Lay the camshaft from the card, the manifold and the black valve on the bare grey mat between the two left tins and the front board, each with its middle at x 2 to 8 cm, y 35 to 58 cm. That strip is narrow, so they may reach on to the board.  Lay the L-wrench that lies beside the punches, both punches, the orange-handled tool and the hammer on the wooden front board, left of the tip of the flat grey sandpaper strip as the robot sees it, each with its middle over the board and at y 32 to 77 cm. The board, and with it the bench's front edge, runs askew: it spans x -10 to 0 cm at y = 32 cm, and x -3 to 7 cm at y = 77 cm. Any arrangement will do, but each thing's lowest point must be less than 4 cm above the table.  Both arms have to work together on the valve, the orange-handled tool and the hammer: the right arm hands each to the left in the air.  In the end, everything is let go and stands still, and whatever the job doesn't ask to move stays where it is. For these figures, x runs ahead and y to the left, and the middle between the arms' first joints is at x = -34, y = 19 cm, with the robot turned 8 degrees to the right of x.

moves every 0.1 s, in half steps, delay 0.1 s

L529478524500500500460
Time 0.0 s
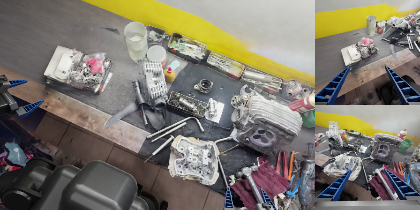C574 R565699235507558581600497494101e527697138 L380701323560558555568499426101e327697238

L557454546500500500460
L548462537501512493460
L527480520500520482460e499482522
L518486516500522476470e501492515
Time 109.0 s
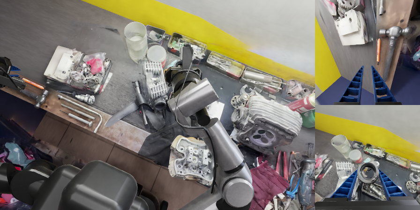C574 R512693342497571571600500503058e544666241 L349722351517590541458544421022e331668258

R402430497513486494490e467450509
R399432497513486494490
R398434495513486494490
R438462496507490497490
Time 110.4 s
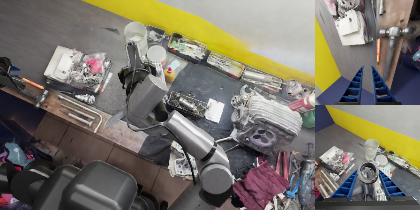C574 R466701342480573566596500530058e526661253 L349722351517590541458544421022e331668258

R326718440466468498490e406542559
R352698426468472497490e414540547
R395658428474478497490e427536532
R440596453486488498490e456524519
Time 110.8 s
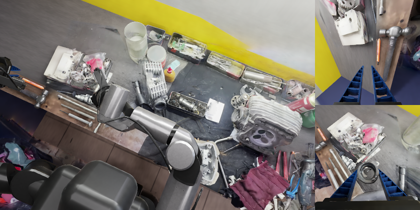C574 R434740328469585542587509548058e511668263 L349722351517590541458544421022e331668258

R480538481495496498490e481510507
R496508497
hold
hold
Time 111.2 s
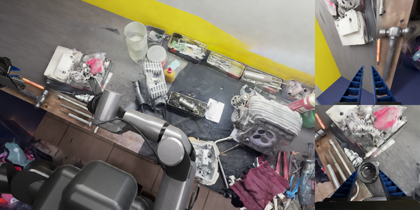C574 R432745326469586540587509549058e507670264 L349722351517590541458544421022e331668258

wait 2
R500502500500500500514
R500502500500500500512
R500500500500500500509
hold
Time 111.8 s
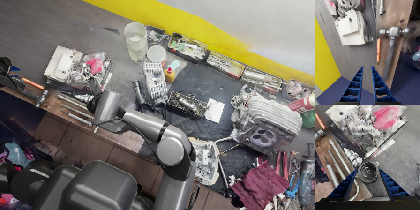C574 R432745326469586540587509549068e507670264 L349722351517590541458544421022e331668258

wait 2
R500456500
R500410500
R515386489
R530390470
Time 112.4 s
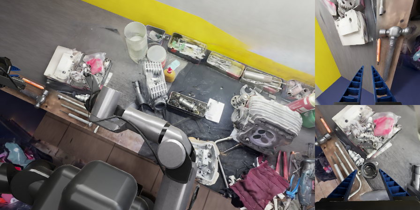C574 R433732325469587539587509549068e509666262 L349722351517590541458544421022e331668258

R522436476e529488486
R504478494e510510502
R496504495
hold
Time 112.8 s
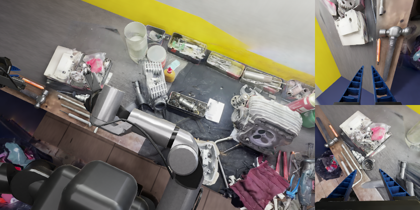C574 R436724322469586540587509549068e513662260 L349722351517590541458544421022e331668258

hold
hold
hold
hold
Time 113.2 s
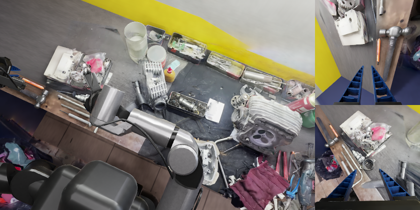C574 R436724322469586540587509549068e513662260 L349722351517590541458544421022e331668258

hold
hold
hold
hold
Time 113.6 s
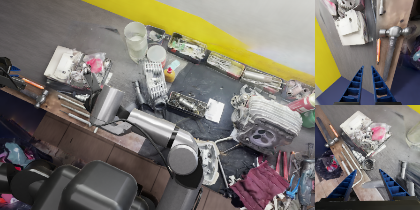C574 R436724322469586540587509549068e513662260 L349722351517590541458544421022e331668258

hold
hold
hold
hold
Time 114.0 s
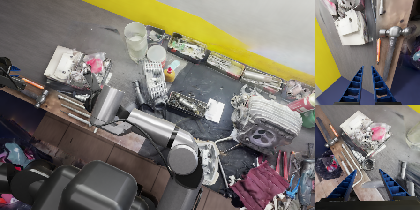C574 R436724322469586540587509549068e513662260 L349722351517590541458544421022e331668258

done
